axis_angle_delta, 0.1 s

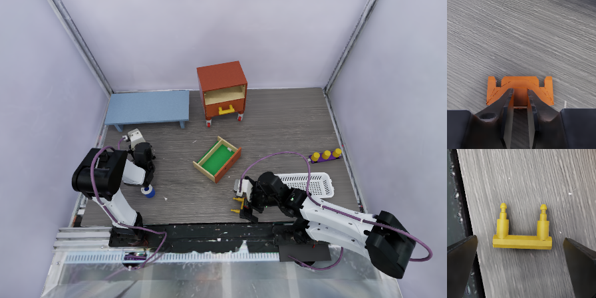R 110 -94 43, 15 75 -64, 98 -19 0, 90. L 364 345 23, 81 44 -39, 48 -88 0, 15. Camera -164 -24 929, 51 0 -86, -1 -100 -1

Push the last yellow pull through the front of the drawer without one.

right position: 0.6 0.4 -0.7; rotation: 0.41 -0.61 -0.67 2.3; gripper: 9.0
left position: 0.0 0.0 0.0; rotation: -0.14 -0.45 0.88 0.1; gripper: 0.0
